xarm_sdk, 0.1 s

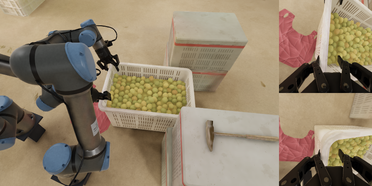R 548 -44 283, -2 -47 -88, 52 -76 39, 57. L 351 -147 289, 48 -13 -87, 52 -76 39, 57. Camera 42 -585 1073, 48 32 -82, 56 -83 0
right.set_servo_cartesian([548.1, -44.2, 283.5, 156.2, 15.1, 27.6])
right.set_gripper_position(551)
left.set_servo_cartesian([351.1, -146.8, 289.0, 155.7, -17.4, 41.9])
left.set_gripper_position(553)

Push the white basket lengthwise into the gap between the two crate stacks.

right.set_servo_cartesian([552.4, -52.0, 288.7, 155.6, 14.7, 27.4])
right.set_gripper_position(547)
left.set_servo_cartesian([353.8, -152.1, 293.3, 154.7, -17.3, 42.0])
left.set_gripper_position(545)
